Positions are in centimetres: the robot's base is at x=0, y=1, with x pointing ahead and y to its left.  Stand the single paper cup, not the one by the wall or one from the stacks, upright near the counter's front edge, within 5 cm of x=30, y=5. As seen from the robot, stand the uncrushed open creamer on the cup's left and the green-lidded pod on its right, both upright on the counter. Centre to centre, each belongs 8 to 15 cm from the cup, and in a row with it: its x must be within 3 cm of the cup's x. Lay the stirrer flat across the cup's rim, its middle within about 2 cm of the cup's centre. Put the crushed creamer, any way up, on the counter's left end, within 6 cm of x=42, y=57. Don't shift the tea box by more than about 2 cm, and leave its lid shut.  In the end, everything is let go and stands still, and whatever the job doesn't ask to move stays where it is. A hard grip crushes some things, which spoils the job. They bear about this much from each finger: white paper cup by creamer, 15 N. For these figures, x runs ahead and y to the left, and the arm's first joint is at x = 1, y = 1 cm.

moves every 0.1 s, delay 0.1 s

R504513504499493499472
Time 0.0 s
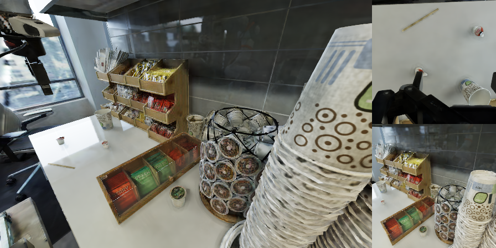C528 R376532372480597512428477565088e350469251

R509527507499486497472
R513539511498481496474
R516546515498478495483
R516547516498476495492
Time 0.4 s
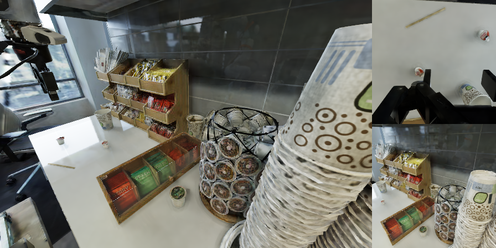C528 R379541373481598507419480555060e352467255

R516546517499476495500
R516545517499476495500
R516544516500476494500
R516544516500475494500
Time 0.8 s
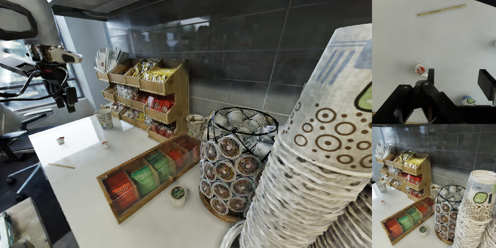C528 R383555378484599501407485535060e357465264

R516544515500475494500
R517544515501475494500
R517544516501476495500
R517544516501476495500
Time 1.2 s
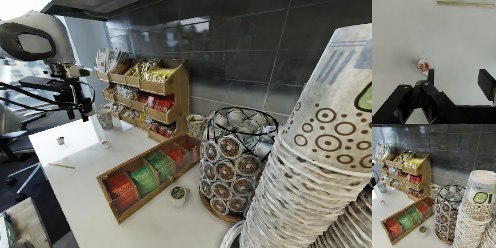C528 R387568381490599498401490512060e361464273

R517544516501476495500
R516542515502477495500
R514537514502479495500
R512531512502482496500
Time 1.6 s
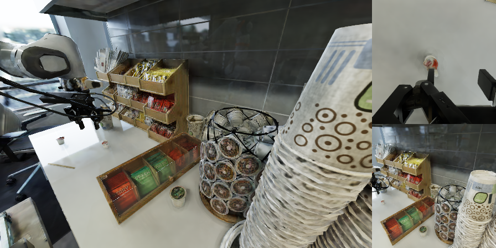C528 R392581385495600497401494490060e365464282

R509519509502487497500
R508515507502489497500
R507512507502491497500
R507511506502491497500
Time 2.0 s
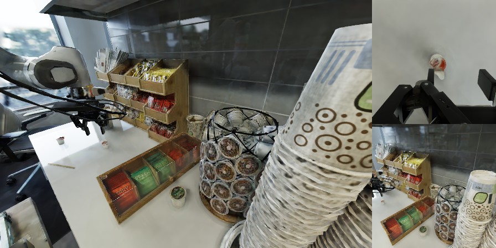C528 R394587387497600497402496479060e368465287

R506511506502492498500
R506510505502493498500
R506509505502493498500
R506509505502493498500
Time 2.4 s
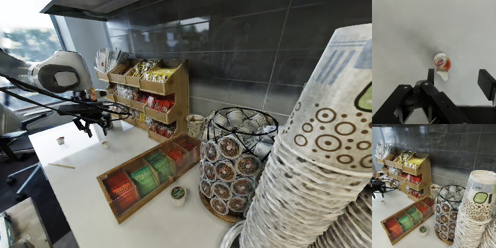C528 R395590388498600498404498473060e369465289

R505509504501493498500
R505506504501495498500
R504504503501497498500
R503501503502498499500
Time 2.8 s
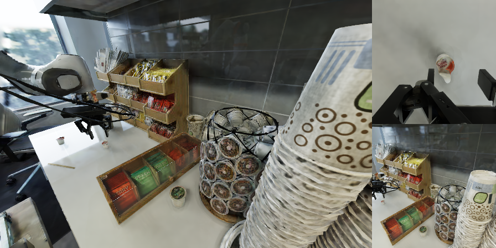C528 R395592388499600498405498469060e369466291

R503499503502498499500
R503499503
R502499502
R502499501
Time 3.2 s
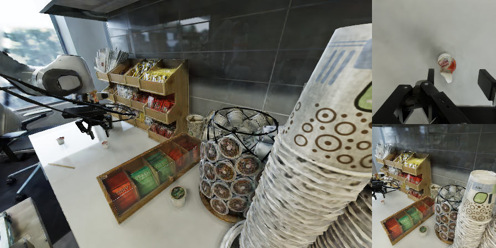C528 R396592389499600499405499468060e370466291

hold
hold
hold
hold
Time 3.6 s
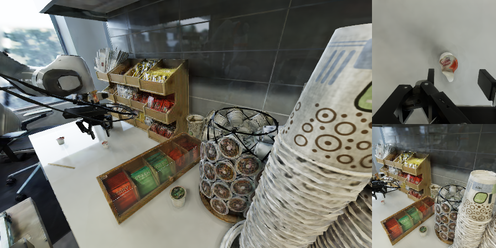C528 R396593389500600499405499467060e370466291

hold
R503510502
R505518504
R505521505
R504523504
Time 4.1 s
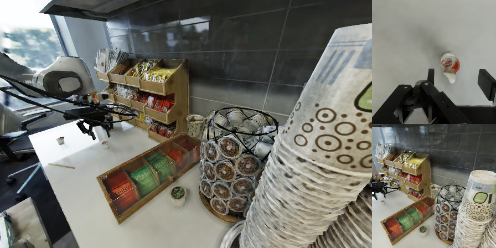C528 R397595389500600500406500467060e370466293

R502523503
R501521502
R501518501
R501515501
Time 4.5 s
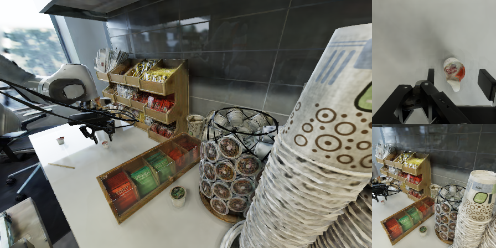C528 R397601390500600500406500467060e372467296

R501510501
R501510501
R501510501
R501511500
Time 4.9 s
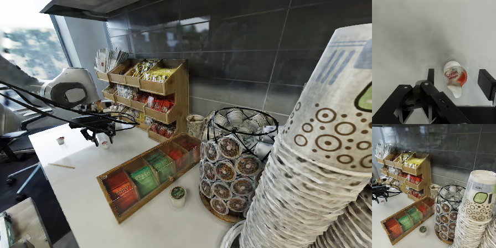C528 R397603389500600500406500467060e373468298

R501511500
R501509501
R501507501
R501505502
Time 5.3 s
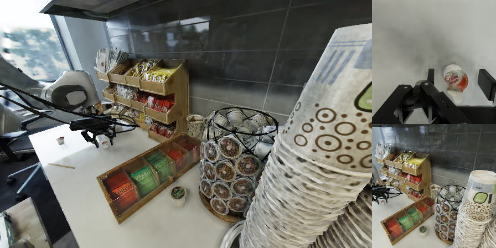C528 R397605389500600500406500466060e373468299

R501503502
R501503502
R501503502
R501503502
R501502502
R502501502
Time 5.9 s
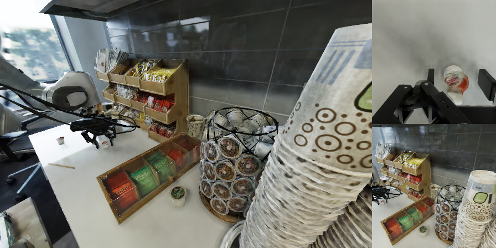C528 R397606389500600499406500467060e373468299

R502500502
R502499502
R501499502
hold
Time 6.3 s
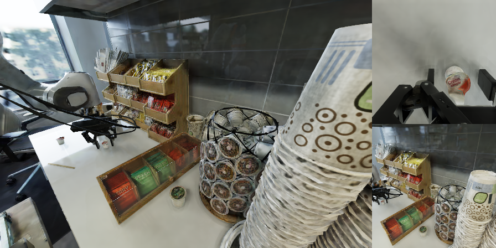C528 R397606389500600500405500467060e374468300

hold
hold
hold
hold
R499499499499500500460
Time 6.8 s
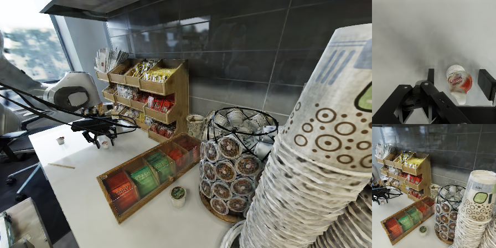C528 R397606390500600500405500468060e374468300

R499499499499500500460
R499499499499500500460
R499500499499500500460
R500500499499500500460
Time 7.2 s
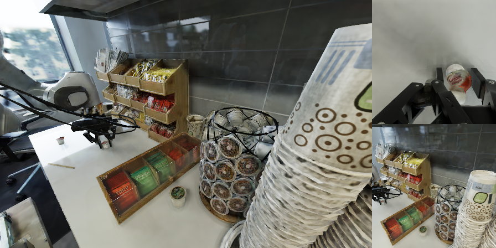C528 R397606390500600500405500468036e374469300

R500500499499500500469
R500500499499500500473
R500500499500500500473
R500500499500500500473
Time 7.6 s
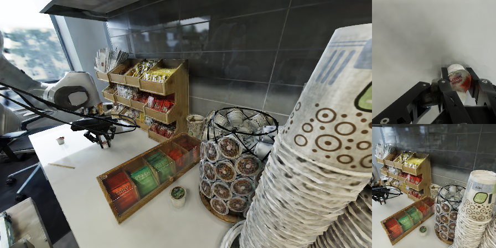C528 R397606390500600499405500468027e374469300

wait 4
R498486501
R496472502
R485467508
R475464513501501500490
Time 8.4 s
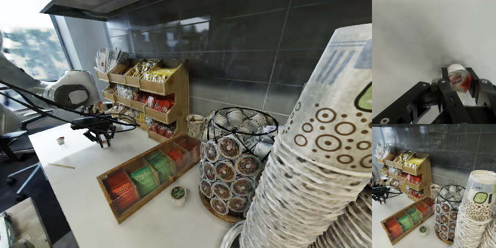C528 R397603391500600498405500467027e373468299

R464473516501502500490
R457483518501503500490
R455491520501503501490
R455496521500503501490
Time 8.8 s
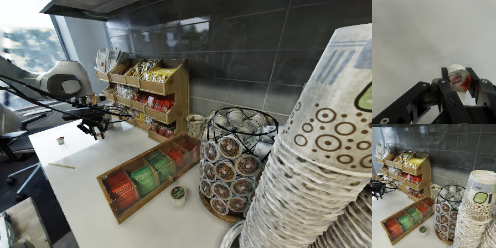C528 R386596396500600499405500469027e370467298

R457498522500503501490
R458500524500503500490
R459501525499503500490
R459501526
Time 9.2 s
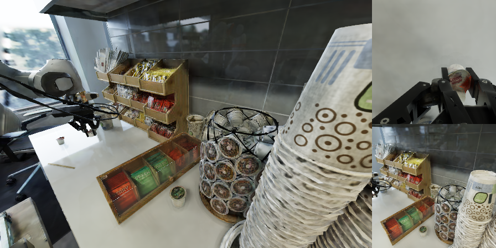C528 R373596402500600500404500472027e369468300

R458501526499503501490
R458501527
R458502527500503500490
R458502527
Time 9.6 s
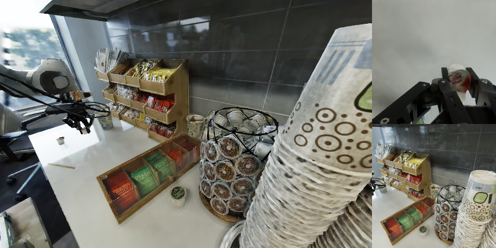C528 R361595408500600500403500475027e368470306

R457502527499503500490
R457502527
R457501527499503500490
R457502527
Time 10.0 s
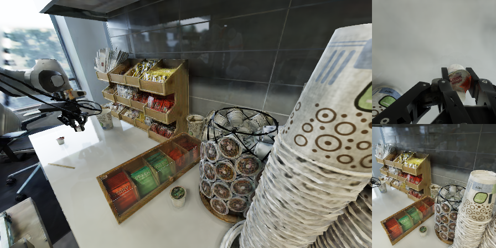C528 R349595415500600499403500478027e366473312

R457502527500503500490
R457502527
R456502527499503500490
R456502527
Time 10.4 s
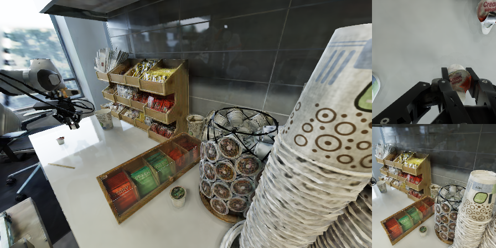C528 R336595422500600500402500480027e364477318

R456502528499503500490
R455502528
R456504528499502501490
R458506526499502500490
